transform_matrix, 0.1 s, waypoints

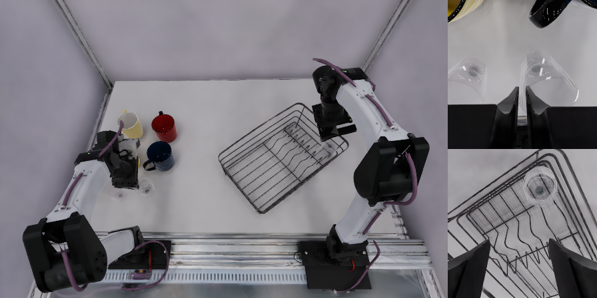R 363 -292 169, 12 -37 -92, -99 -9 -10, 70. L 204 334 78, 29 -6 -95, -1 -100 6, 7. Camera -113 13 858, 50 3 -86, 1 -100 -3
right matrix: 0.046 -0.991 0.122 0.363 -0.925 -0.089 -0.370 -0.292 0.377 -0.096 -0.921 0.169; gripper: 0.070
left matrix: 0.957 -0.012 0.291 0.204 0.006 -0.998 -0.060 0.334 0.292 0.059 -0.955 0.078; gripper: 0.007

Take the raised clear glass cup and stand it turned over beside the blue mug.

right matrix: 0.055 -0.997 -0.056 0.347 -0.854 -0.018 -0.520 -0.328 0.518 0.076 -0.852 0.156
left matrix: 0.960 0.021 0.278 0.199 0.041 -0.997 -0.066 0.334 0.276 0.074 -0.958 0.060; gripper: 0.000
